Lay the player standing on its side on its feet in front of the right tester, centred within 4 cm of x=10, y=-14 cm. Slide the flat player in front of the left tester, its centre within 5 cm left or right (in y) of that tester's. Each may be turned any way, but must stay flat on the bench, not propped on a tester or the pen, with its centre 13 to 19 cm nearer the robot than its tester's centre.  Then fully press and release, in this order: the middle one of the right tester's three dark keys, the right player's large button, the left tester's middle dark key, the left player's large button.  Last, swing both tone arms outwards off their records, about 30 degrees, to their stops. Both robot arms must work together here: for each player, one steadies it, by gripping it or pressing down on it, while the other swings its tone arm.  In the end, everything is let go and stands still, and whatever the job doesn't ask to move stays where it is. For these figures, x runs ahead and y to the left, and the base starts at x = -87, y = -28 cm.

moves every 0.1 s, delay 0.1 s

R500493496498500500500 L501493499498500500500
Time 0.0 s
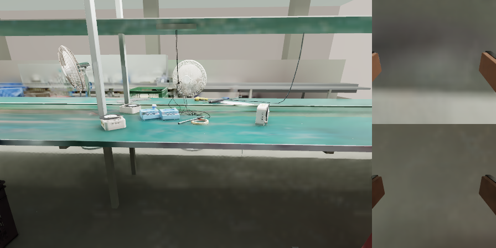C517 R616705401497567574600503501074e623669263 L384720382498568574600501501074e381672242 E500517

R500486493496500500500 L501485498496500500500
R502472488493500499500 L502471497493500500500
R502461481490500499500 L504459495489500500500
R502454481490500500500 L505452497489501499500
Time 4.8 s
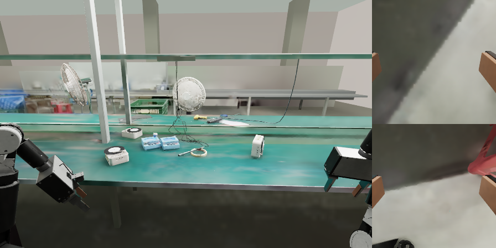C517 R629597376505595530596503472074e616605332 L415605375540589521553496415074e384616330 E500517

R500486504e491484501 L502496500501505500500e490492495
R500486504500501501500e491484501 L501496500501506500500
R500486503500501501500 L501495500500506499500
R501486503500502500500 L501495500500505500500
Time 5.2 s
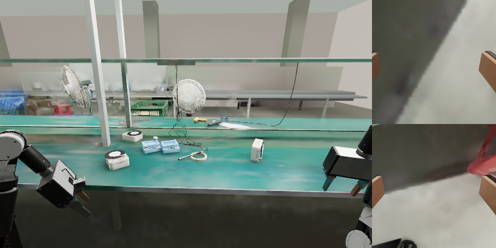C517 R630599379505595530596504471074e614607334 L417611374542589519547496412074e381621326 E500517

R501486504 L502496501500505500500
R500486504499501500500 L502496501500506499500
R500486504499502501500 L501495500500506500500
R500486504 L501495500500505500500
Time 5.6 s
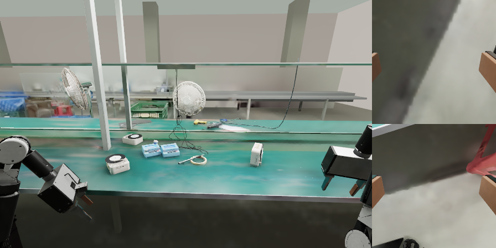C517 R631601382506596529595504468074e614608334 L418617376545588515538496408074e380625326 E500517

R501486503500502500500 L502496500501505499500
R501486504 L502496500501506499500
R500486504500501500500 L502495500500506500500
R500486503500502501500 L501495500500505500500e502490496
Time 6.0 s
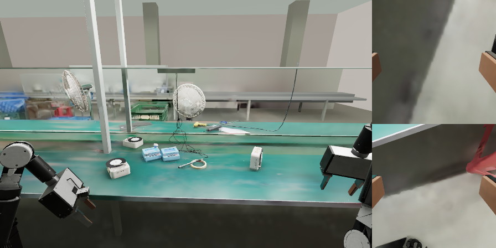C517 R631602382506596529594504467074e614609333 L419622373547588513532497405074e378629321 E500517

R501486504e493483500 L501496500500505499500e502490495
R501486504499501500500 L502496500500506499500
R500486504499502500500 L502495500501506500500
R500486504 L502495500501505500500
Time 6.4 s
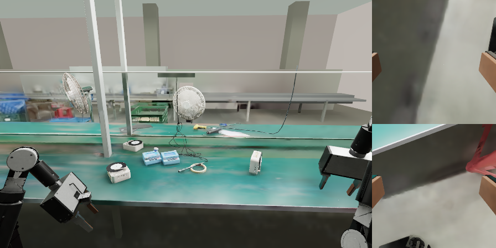C517 R634601385507596528593504464074e614606334 L422625376548587509523497403074e380628322 E500517

R500486503 L502496500500505500500
R501486503500502501500 L502496500500506500500
R501486504 L501495501500506499500
R500486504499501500500 L501495501500505499500
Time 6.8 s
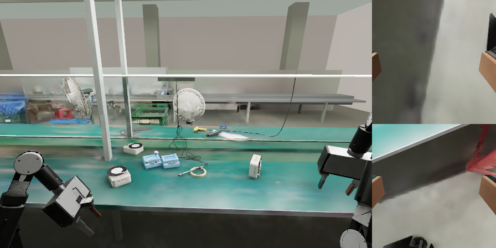C516 R633601385507596527592505460074e611605333 L421630376549587504512498401074e377630321 E500517

R500487503499502500500 L502496500501505500500
R501488503 L502496499501505500500
R501489503 L501496500500504500500
R500490503500501500500 L501497500500504500500
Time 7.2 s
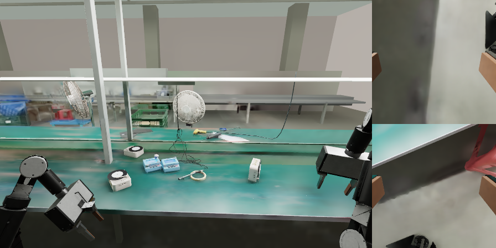C516 R633602388507596527591504460074e612605334 L422634375550587502506499400074e376631318 E500517

R500491503 L501497500500504499500
R500493502 L501497500
R500493501500501501500 L500498500500502500500
R502493501e493490500 L501498500500503500500
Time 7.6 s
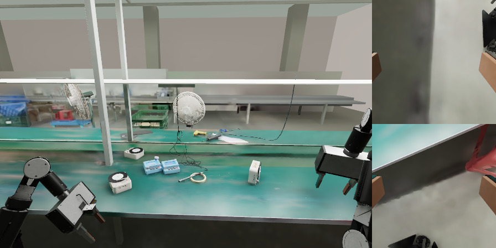C517 R632606386507596527591505458074e612609332 L421641374551586500501499400074e374636316 E500517

R500493502e490490500 L501497500
R499495502500501500500 L500498500500502500500
R501496501e508496500 L501499500
R500495501e506495500 L501498500501502500500
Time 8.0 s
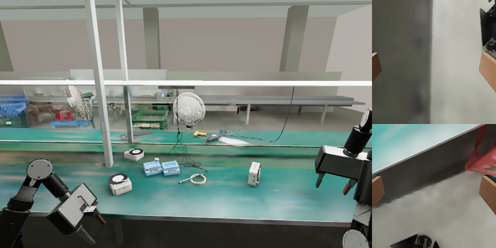C517 R636603387508596527590505457074e616605331 L425639374551586498497499400074e377632316 E500517

R502495501
R500495501 L500499500500501500500
R500497501 L500499500500502500500
R500497501 L500499501
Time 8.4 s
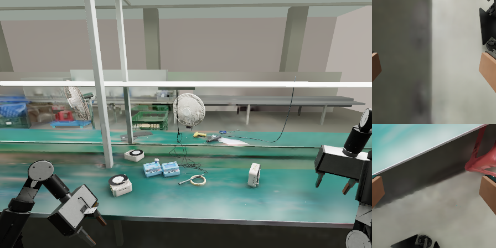C517 R636603387508596527590505456074e618606331 L425640374551586498495500400074e377633315 E500517

R500497501500501500500 L501498501
R500497501 L501499500500502500500
R500497501
R500497500
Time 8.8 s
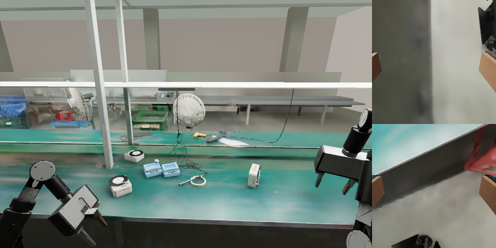C517 R632607386508596527590505456074e615609329 L422645371551586497494500400074e373636312 E500517

R500497500
R500497501 L500500500500502500500
R500498501
R500497501499501500500 L500499500
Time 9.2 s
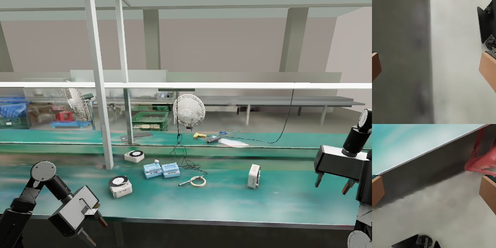C517 R632607386508596527590505456074e615609329 L422645371551586496493500400074e373636312 E500517

R500497501 L501500500500502499500
R500497501
hold
hold
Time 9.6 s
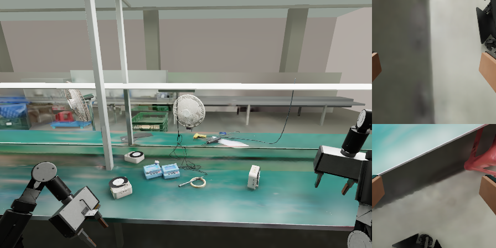C517 R632606391508596526589504455074e614607334 L421645376551586495491500400074e372635317 E500517

hold
hold
E500630
E500630
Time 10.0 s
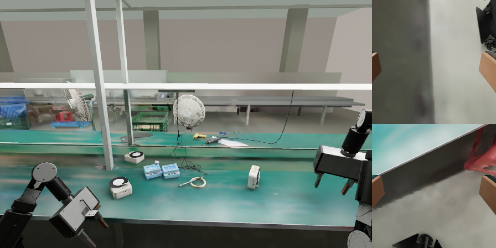C517 R632606391508596526589504455074e614607334 L421645376551586495491500400074e372635317 E500520

E500584
E500522
hold
hold
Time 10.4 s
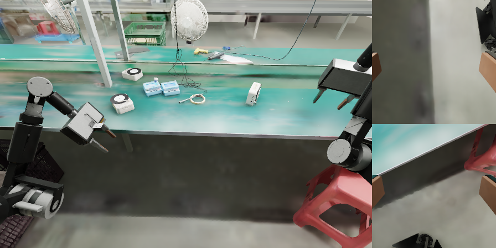C543 R635601387508596526590504456074e618602330 L425640371552586496491500400074e376630311 E500543

B505502500
B509504499
B514506499
B517507499
B518508499
B519509499
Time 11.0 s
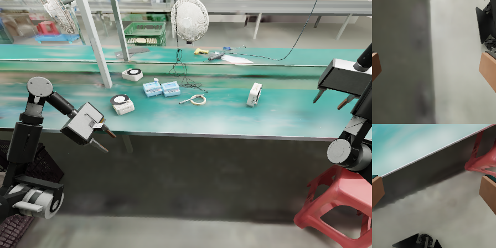C543 R632599387508596526589504455074e614600330 L421638372552586495490500400074e372628313 E500543

B519509499
B519509499
B519509499
B518509499
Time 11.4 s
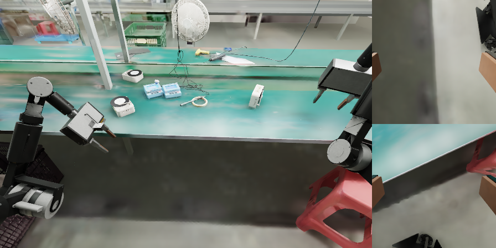C543 R630600384508596526589504455074e613602327 L419640369552586495491500400074e370630310 E500543

B518509499
B518509499
B518509499
B519509499
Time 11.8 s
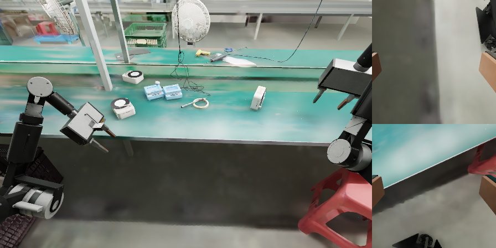C543 R633599386508596526590504456074e616601329 L423638369552586496492500400074e374628309 E500543

B519509499
B519509499
B518509499
B518509499
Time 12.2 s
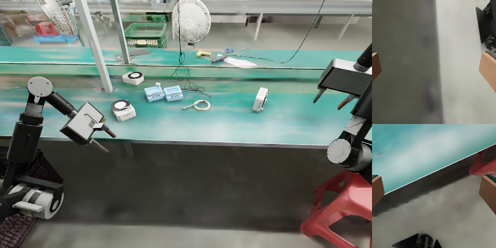C544 R633607381508596526589504455074e615608324 L422646367552586495490500400074e373636308 E500543

B518509499
B518509499
B519509499
B519509498
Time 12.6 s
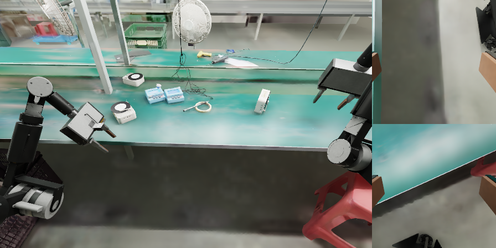C543 R633601389508596526590504457074e617603332 L423640371552586496493500400074e375630310 E500543

B519509499
B519509499
B518509499
B518509499
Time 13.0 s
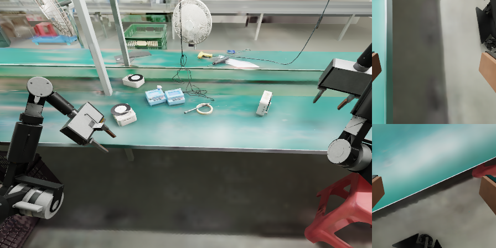C543 R632600387508596526590504456074e615602330 L421639371552586496491500400074e373629311 E500543

B518509498
B518509498
B519509499
B519509499
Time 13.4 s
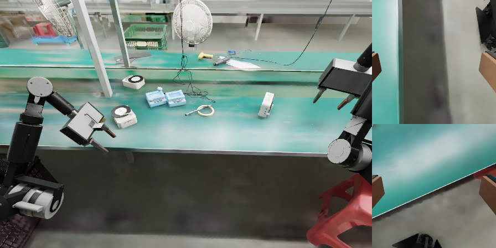C543 R629603384508596526589504455074e611604327 L418642369552586495491500400074e369632310 E500543

B519509499
B519509499
B518509499
B518509499
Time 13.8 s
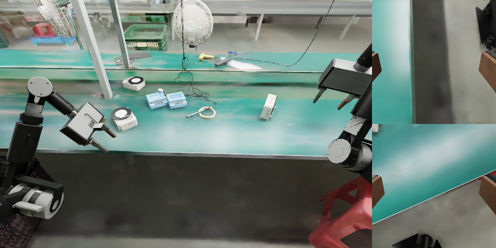C542 R632599387508596526589504455074e614600330 L421638373552586495490500400074e371628314 E500543

B518509498
B518509498
B519509498
B519509499
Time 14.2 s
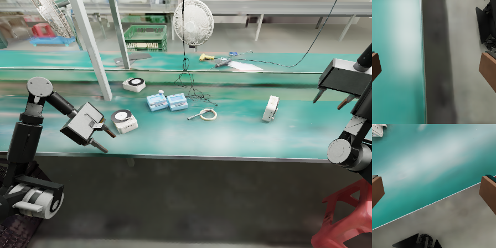C542 R633599388508596526589504455074e615601331 L422639374552586495490500400074e373628314 E500543

B519509499
B518509499
B518509499
B518509499
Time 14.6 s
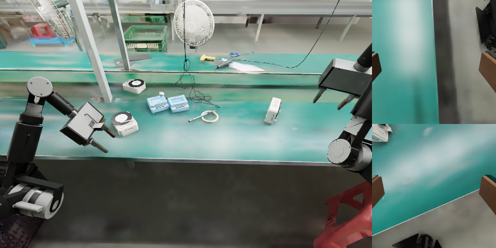C543 R638603390508596526590504456074e621604332 L427642373552586496491500400074e378632314 E500543

B518509499
B519509499
B519509498
B519509498
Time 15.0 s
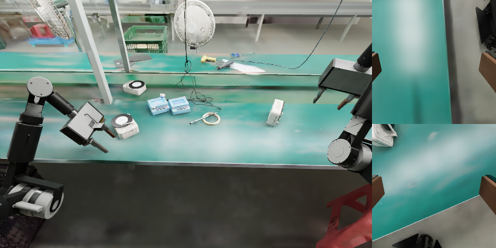C543 R633601385508596526589504455074e615602328 L422640370552586495491500400074e373630311 E500543

B519509499
B518509499
B518509499
B518509499
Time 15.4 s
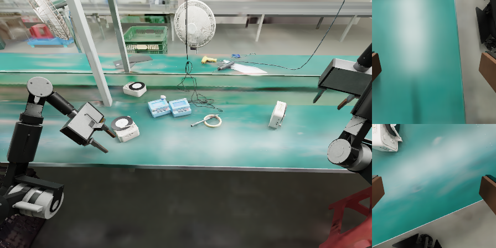C543 R634602384508596526589504456074e617604327 L423641368552586495491500400074e374631309 E500543

B518509499
B519509499
B519509499
B519509498
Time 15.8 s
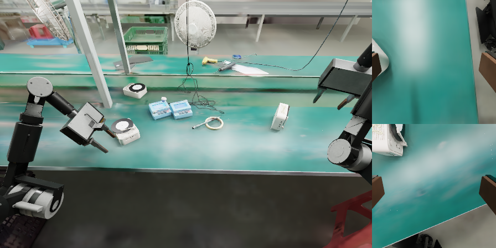C543 R632602386508596526590504456074e615603329 L421641370552586496491500400074e372631310 E500543

B519509498
B518509499
B518509499
B518509499
